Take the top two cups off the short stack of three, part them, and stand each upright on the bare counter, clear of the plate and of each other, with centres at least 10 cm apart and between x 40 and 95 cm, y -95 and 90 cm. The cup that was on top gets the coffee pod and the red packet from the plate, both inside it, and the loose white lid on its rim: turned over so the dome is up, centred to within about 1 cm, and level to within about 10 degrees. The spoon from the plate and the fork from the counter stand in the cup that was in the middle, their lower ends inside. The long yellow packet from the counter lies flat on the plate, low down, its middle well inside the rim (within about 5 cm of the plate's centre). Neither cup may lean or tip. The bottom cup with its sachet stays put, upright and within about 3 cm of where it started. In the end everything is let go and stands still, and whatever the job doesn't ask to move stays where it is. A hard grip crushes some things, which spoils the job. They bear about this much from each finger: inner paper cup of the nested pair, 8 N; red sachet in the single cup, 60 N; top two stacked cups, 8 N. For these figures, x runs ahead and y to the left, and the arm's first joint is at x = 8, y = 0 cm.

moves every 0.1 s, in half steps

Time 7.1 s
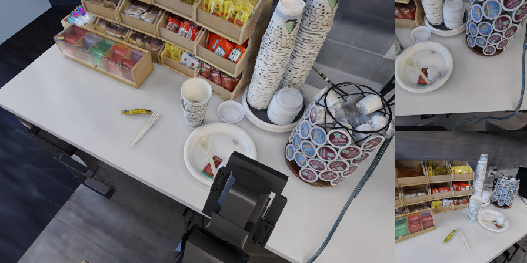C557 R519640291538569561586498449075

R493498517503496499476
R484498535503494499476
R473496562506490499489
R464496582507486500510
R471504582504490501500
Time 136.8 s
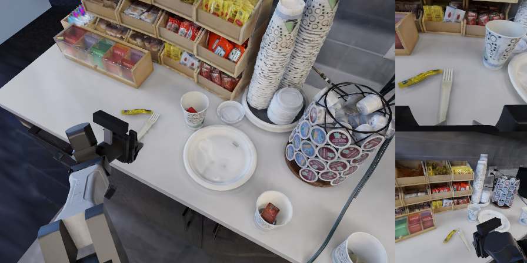C557 R449679354546542578587497451037

R477518528508502498500
R479520524507500497500
R478522522505500496500
R478522522505500496500
R478524522
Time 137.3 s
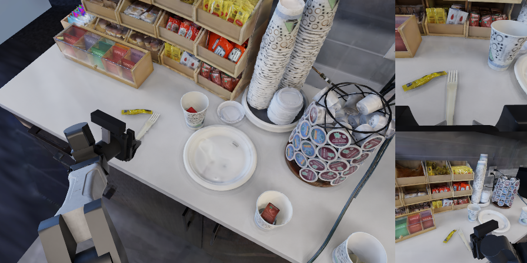C557 R447681357546540579587499450037

R481520518
R486518514
R488514511
R489514509
R489514509
R489516509
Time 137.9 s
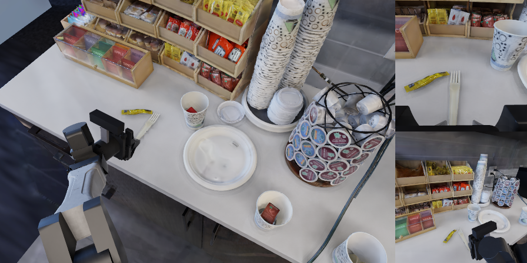C557 R446682359546539580587499450037

R490514508
R493510503
hold
R501496503
R501496503
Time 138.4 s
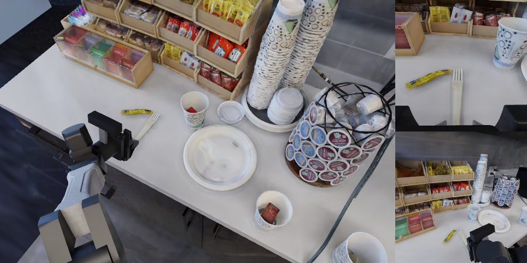C557 R445683359546538580587498450037

hold
hold
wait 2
R502506508
R501512517500502500500
R503520521
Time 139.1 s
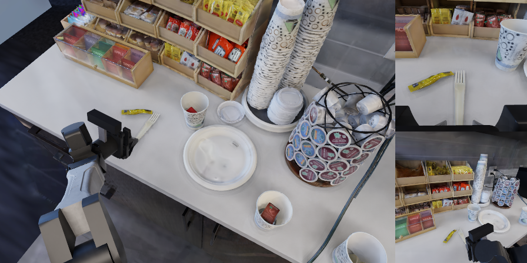C557 R444683361546537580587499450037

R505526518
R509522508
R508520506
R507516504
R507510504
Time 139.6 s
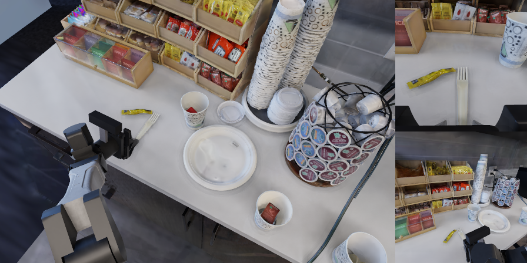C557 R443687362546538580587498450037

R508514503
R508516503
R509518501
R508522498
R508520498
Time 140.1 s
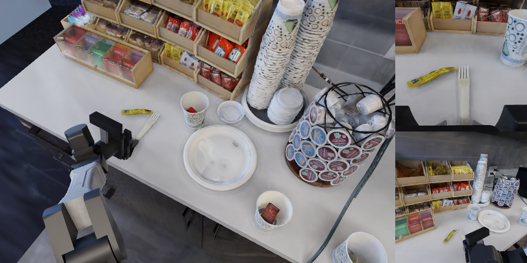C557 R443689363546537580587499450037

R509516497
R511514498
R512514496
R512514496
R511514495
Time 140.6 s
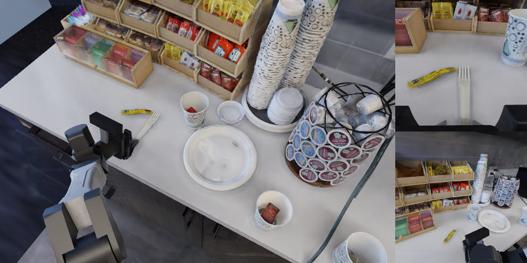C557 R443689363546537581587500450037

R509514494
R509514494
R509512494
R508512496
R508508496
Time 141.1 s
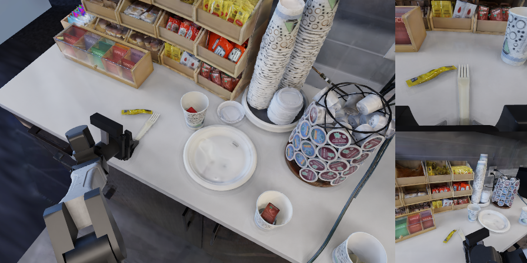C557 R443690363546537580587499450037

R507506497
R507506497
R505506496
R504506498
R504506498497502498495
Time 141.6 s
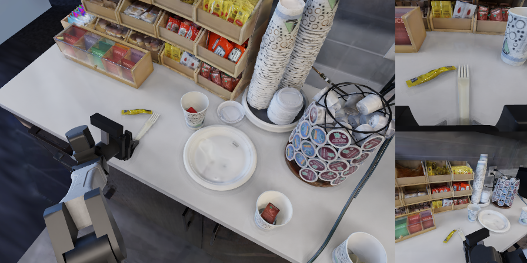C557 R443690363546537581587499450036

R504506498497502498495
R504504498497502498490
R504504498497502498490
R502504497496500499490
R502504497497500498492
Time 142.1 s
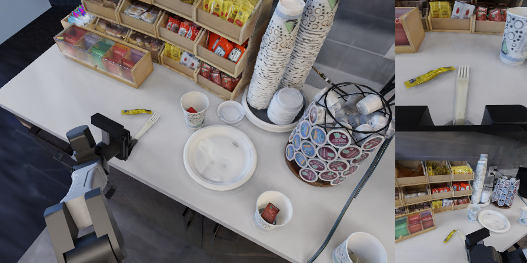C557 R444690363547537580586500450015

R499504497496500499491
R499504497496500499495
R499504497497500498495
R499504497498500499495
R499504497498500499505
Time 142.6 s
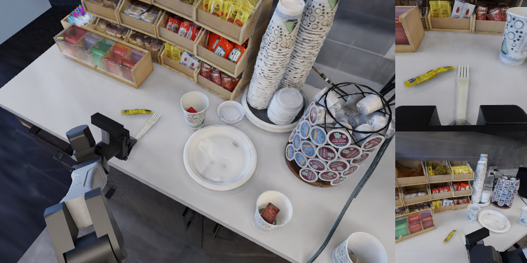C557 R444690363547537580586499450011

R501504498
R501504498
R499504497
hold
R499504497
R501504498
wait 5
R499490502502500501500
R499478502503500502500
R497454505508500503500
R496430507513500506500
R507408497511498505500
R519386486507496504500
R542362463497490501500
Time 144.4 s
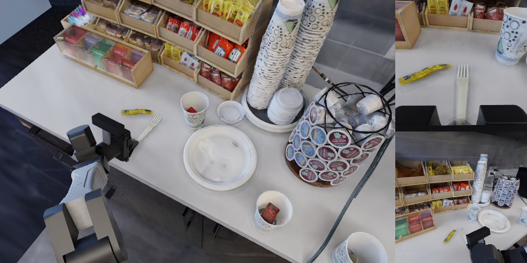C557 R447689360549541577586493450011

R530364477504490505500
R536352471503486507500
R540350462498480506500
R552352436487476501500
R562346429482474498500
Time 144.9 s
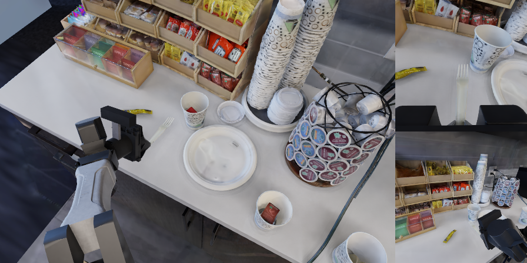C557 R460673349547550573588482455011

R536372454493478503500
R533382450492476502500
R537390441484474499500
R550380425478472497500
R568358420481472497500
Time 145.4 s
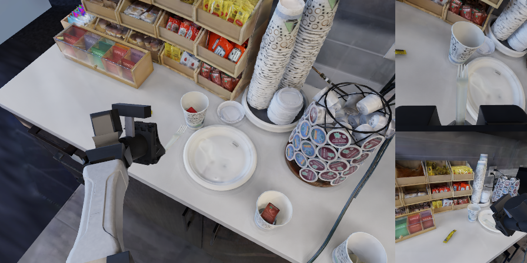C557 R474661336544563563590469469011

R542366451497478501500
R538362454500476500500
R531380458500476500500
R534388453497474501500
R544388452500478500500
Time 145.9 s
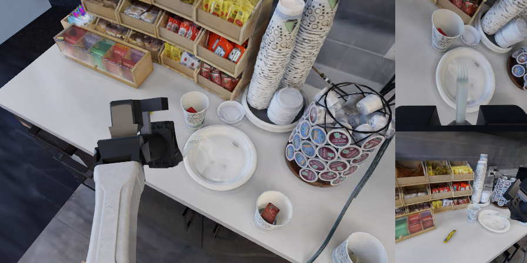C557 R486649324542572555590461482011

R529396467507482500500
R528398468510480499500
R531400468510480499500
R542398463508478498500
R534400475513484499500
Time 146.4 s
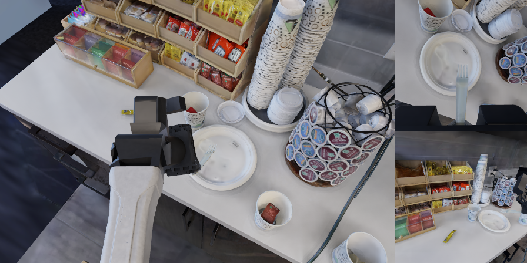C557 R497643315541578547590457493011

R533400472514482497500
R534404470512480496500
R544404462511478495500
R535408473515482496500
R535406473516482494500
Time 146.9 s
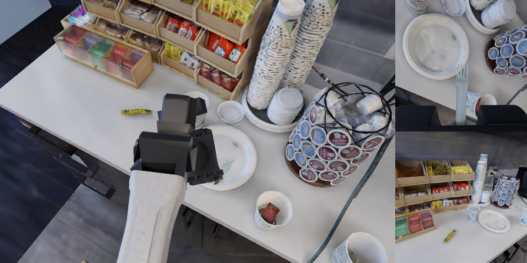C557 R508637306541582540589454503011

R536406471514480493500
R545404465513478492500
R538410472517482492500
R537410470516480491500
R537410470512478489500
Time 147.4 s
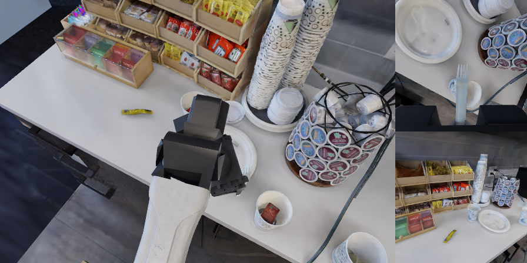C557 R518631298540585534588454513011

R547406466511478488500
R538416475515482488500
R538426475511480488500
R544434474508478488500
R554430469504478486500
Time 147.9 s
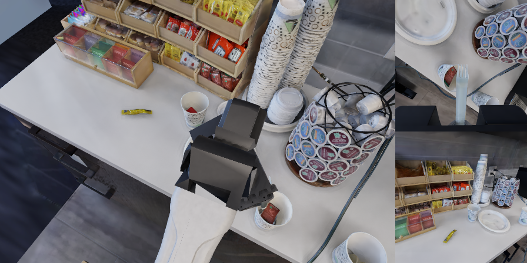C557 R529625289540587529585453523011

R546436482509482487500
R548448486503480488500
R554460488501478488500
R567462482496478488500
R554460488503482488500
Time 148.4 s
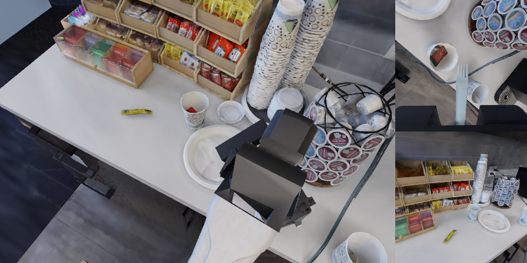C557 R542622280541589521582454533011

R554460491502480487500
R559462491500478486500
R571466487497476483500
R559466494501482484500
R559466494499480483500
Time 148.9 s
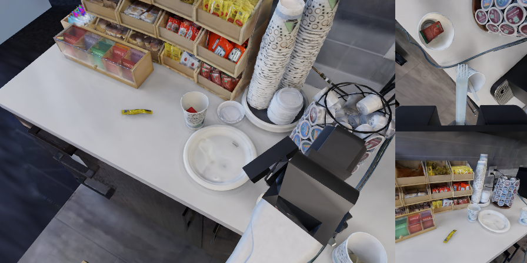C557 R554623273540591512580459545011

R565462496499480480500
R579462490496478481500
R568462492501484481500
R569462491499482480500
R565460493497482479500
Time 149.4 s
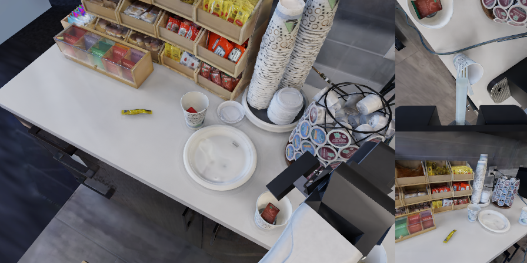C557 R565625268539592506575465555011

R568456492497482476500
R567458490498486474500
R551456496500488476500
R547452502502490475500
R545450508505490474500
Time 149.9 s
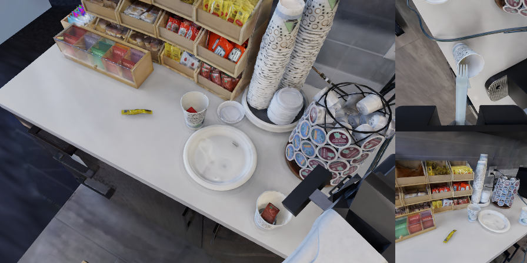C557 R573627263539592500571470563011

R543450507507492476500
R540450505508494477500
R539450507509494475500
R534450506509494475500
R534452506508494477500
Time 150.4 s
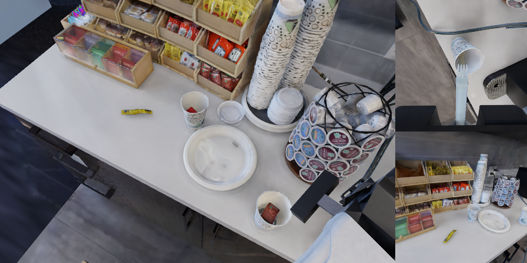C557 R577627261540592498569471567011

R535452509509496475500
R533452512511498476500
R526450515512498475500
R525448517514498476500
R520448516514498476500
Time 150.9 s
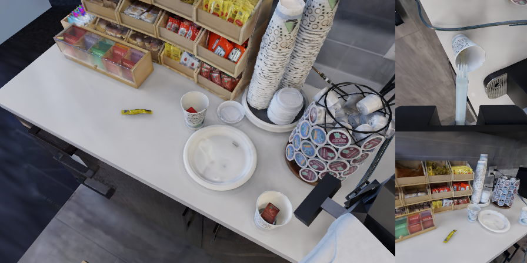C557 R579627261540592496568473568011

R520448516514498476500
R520448516516498477500
R519450515514498478500
R514456512513500480500
R507466507510500485500
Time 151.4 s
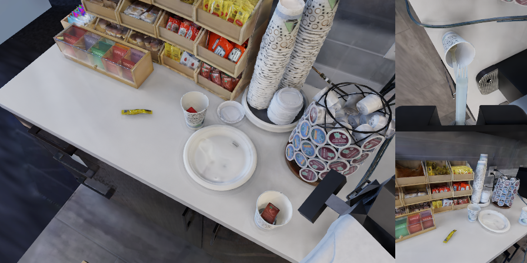C557 R582623262547588501566465567011

R502476504507500490500
R497490501
R497504501
R497514501
R497516501497500505500
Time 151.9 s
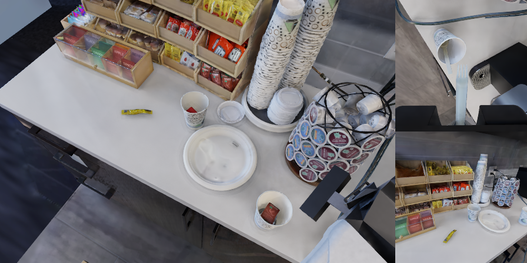C557 R582620263551586504564460566011

R498516499497500505500
R498512499
R498508499
R498506499
R498504499
R498504499
R500504500
R498504499
R498504499
R500504500
R500504500
R501518506497500505500
R504530512494500506500
R506550516492502509500
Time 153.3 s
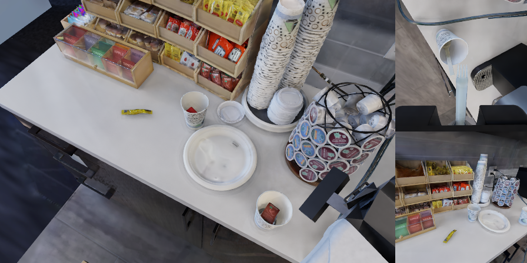C557 R582621262550587502564461566011

R508568520489502512500
R511582527488502514500
R514586529489502512500
R518582531491502511500
R518578531493502507500
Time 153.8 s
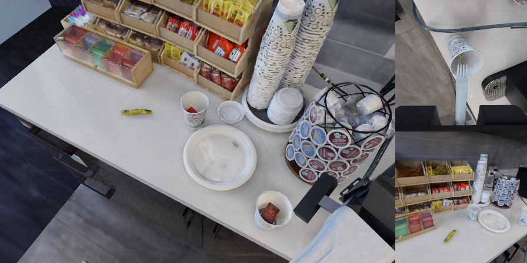C557 R582634264541591494567474569011

R519576532492502504500
R518576531492504504500
R518556527496504502500
R517554526496504502500
R514550522496504502500
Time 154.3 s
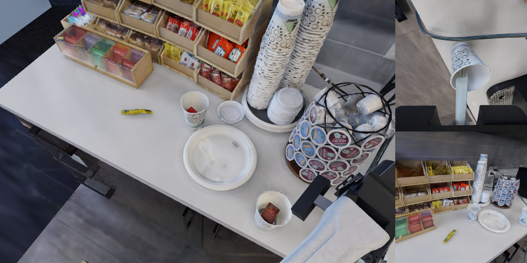C557 R583644266537592489568481570011

R512550522
R512548522498502503500
R510544521
R510538521499502502500
R510536521
